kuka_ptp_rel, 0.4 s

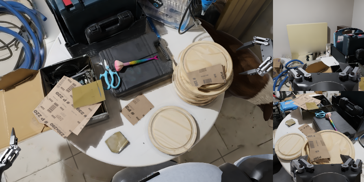R joints -141 21 110 93 41 -5 -86, 304 -471 264, 34 61 -72, 89 -46 3, 90. L joints 100 -63 -73 -136 -41 34 21, 418 330 307, 93 -25 -26, -26 -97 0, 90. Camera 129 13 1021, 29 -15 -94, -44 -90 0

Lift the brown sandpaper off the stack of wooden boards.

R: PTP_REL {A1 -6.95, A2 -4.52, A3 3.77, A4 0.21, A5 0.50, A6 3.66, A7 -0.66}
